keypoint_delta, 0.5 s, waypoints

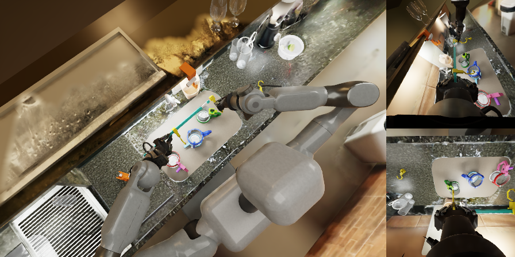R 111 1001 435, -33 87 37, -73 0 -68, 12. L -107 985 267, 23 65 72, 59 50 -64, 12. Camera 1272, 0 96 29, 100 0 0

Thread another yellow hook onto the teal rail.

R500504501490502487508501503 L500500500493494508506506492
